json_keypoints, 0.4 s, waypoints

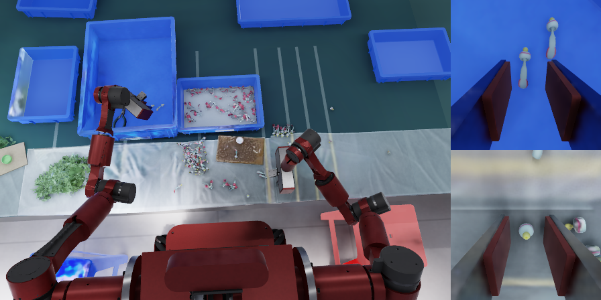R 376 -249 19, 0 0 -100, 100 1 0, 26. L 701 282 48, 30 -31 -90, -70 -71 1, 26. Camera 53 -10 1284, 34 -2 -94, -5 -100 1
{"right": {"points": [376.3, -249.1, 139.5, 353.5, -249.0, 19.4, 399.4, -248.7, 19.5]}, "left": {"points": [664.7, 319.5, 155.9, 684.8, 265.5, 48.2, 717.3, 298.3, 47.6]}}

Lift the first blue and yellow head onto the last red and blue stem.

{"right": {"points": [376.4, -248.6, 131.5, 357.0, -249.0, 11.5, 395.8, -248.7, 11.5]}, "left": {"points": [642.2, 280.1, 255.8, 663.2, 226.7, 148.0, 695.1, 259.0, 147.8]}}
